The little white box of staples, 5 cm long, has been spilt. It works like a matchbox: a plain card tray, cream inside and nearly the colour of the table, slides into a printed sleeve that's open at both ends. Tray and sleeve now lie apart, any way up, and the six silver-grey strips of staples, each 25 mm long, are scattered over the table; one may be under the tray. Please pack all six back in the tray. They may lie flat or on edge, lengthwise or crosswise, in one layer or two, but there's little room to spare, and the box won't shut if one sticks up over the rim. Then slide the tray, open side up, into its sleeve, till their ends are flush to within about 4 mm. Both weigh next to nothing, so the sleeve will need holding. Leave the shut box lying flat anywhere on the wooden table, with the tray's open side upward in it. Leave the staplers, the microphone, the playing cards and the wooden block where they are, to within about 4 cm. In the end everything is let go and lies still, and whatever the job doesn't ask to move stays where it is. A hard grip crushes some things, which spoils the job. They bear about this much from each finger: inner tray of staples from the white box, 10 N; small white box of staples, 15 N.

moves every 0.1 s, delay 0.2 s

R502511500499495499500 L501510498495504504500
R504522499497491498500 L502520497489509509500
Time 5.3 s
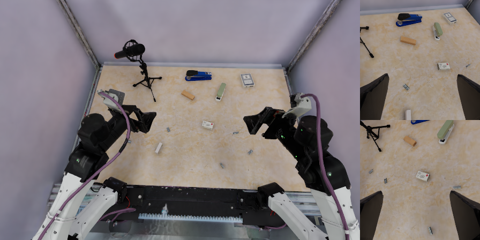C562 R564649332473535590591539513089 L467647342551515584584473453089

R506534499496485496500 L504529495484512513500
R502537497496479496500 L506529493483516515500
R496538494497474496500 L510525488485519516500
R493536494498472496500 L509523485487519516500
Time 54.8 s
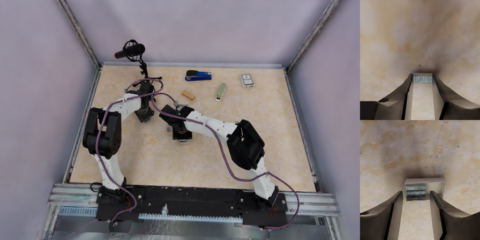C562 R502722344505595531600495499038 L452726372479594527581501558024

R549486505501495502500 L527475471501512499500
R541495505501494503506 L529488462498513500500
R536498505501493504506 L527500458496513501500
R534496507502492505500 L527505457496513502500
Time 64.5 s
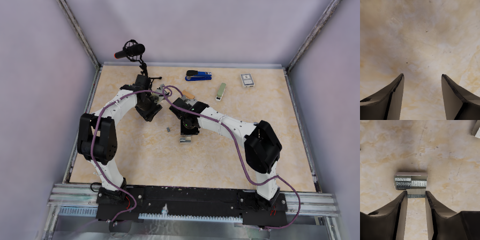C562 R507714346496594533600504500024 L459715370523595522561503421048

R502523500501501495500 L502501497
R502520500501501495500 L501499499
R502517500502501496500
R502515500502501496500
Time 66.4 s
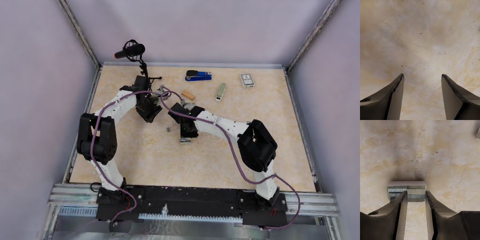C562 R507721346501594534600500499024 L459716369527594520560500420048

hold
hold
hold
hold
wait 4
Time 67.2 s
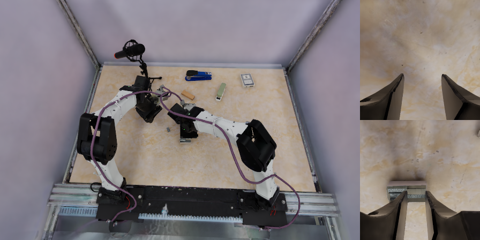C562 R507722345501594534600499499024 L459716369526594520561500420048

hold
R499498501
R499498501
R499498501
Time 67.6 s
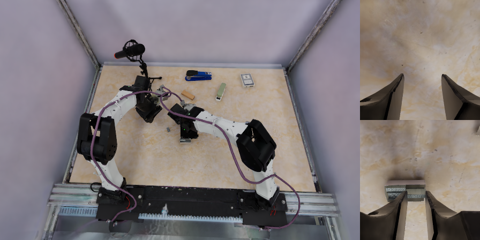C562 R507722345502594533600499499024 L459716370526594520561500420048

R499498501
R499498501
R499498501
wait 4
R500500500
R500501500
hold
hold
hold
R500502500
R500503500
R500503500
R500503500
R500503500
R500503500
R501503499
R501504499
R502504499
R502503498
R502502499
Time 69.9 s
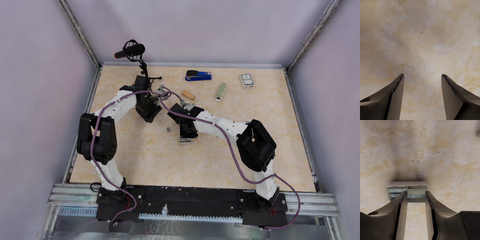C562 R507722346501594534600499499024 L459716370526594520561500420048

R501501499
hold
hold
R501501499499499499515
R501501499499499499515
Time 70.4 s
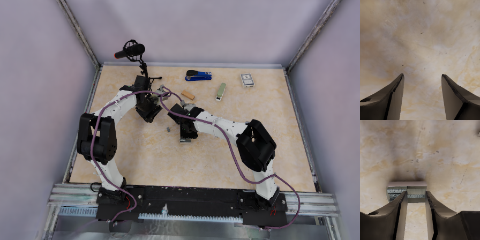C562 R507722345501594534600499499024 L459716370526594520561500420048

R501501499499499499512
hold
hold
hold
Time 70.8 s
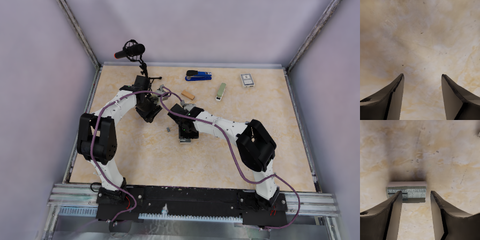C562 R507722345501594534600499499038 L459716370526594520561500420048

hold
hold
hold
R499498501
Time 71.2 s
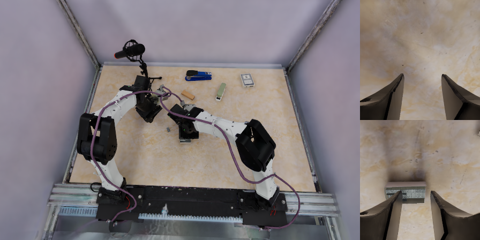C562 R508723345502594533600498499038 L459716370526594520561500420048

R498498501
R498498501
R498498502
R497498502
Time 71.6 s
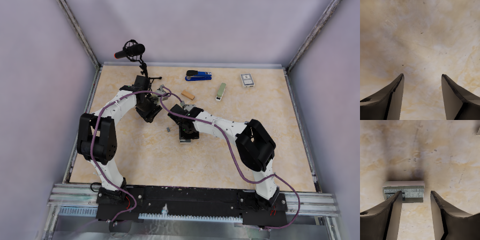C562 R508723345503595532600497500038 L459716370526594520561500420048

R498498502
R498499501
hold
hold
R505488503499497500500
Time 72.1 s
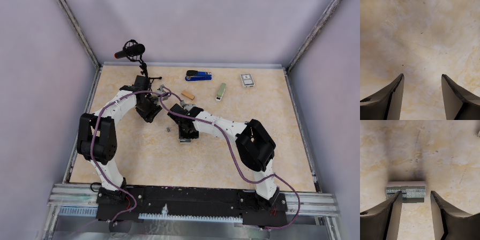C562 R508722345502594533600498500038 L459716370526594520561500420048

R510475507498494500500
R521472514495488500508
R531473520494483500508
R532479517494484500506
R533480516494481500506
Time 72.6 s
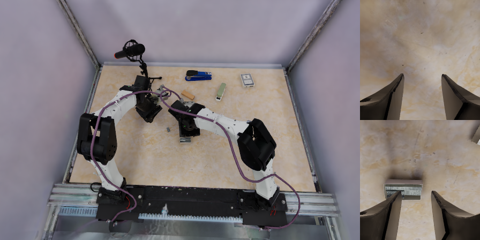C562 R510719348501595530600497507042 L459716370526594520561500420048

R531479516494477501505
R523480513495479502500
R527480516495478502506
R531482518494477501506
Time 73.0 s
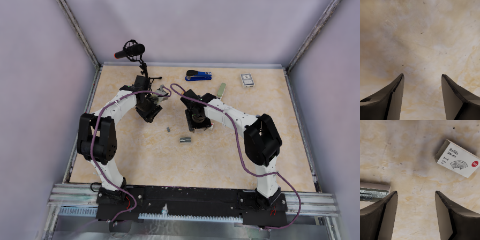C562 R521717354499597523598496522050 L459716370526594520561500420048

R527485514495479501500
R530488516494478499506 L514501494500504500500
R533494514492477497506 L528501489500509499500
R527496511492479497500 L529501488500509500500
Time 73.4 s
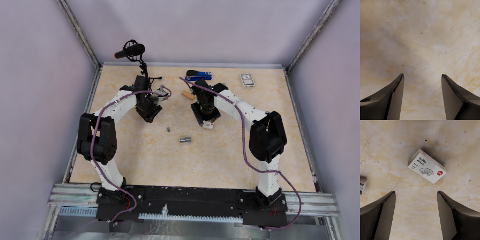C562 R530712361495598519592497538056 L459716370526594520561500420048

R527498509492479497500 L536503484500512500510
R529498508492480497500 L537505482499512500510
R530496510492480497500 L540506479499513500508
R533497514492479496500 L541511478499514500500
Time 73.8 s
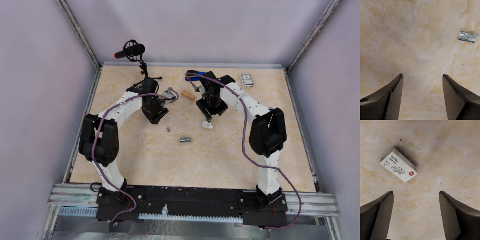C562 R539711366496599513584496554061 L468715367528594519552501415054

R534498514492479496500 L536515480499513500500
R532499510492480496500 L529518484499510500500
R522500502493484497500 L517519488498507501500
R516504499494487498500 L508524490497504501500
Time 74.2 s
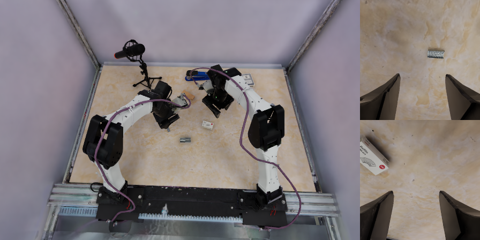C562 R548710372498600508573496568061 L481714361532594516540502408058

R512508499495490498500 L502528492497502502500
R510511501496492499500 L500532492496502502500
R510511502496493499500 L500532492496502502500
R510509502497495499500 L501531492496502502500
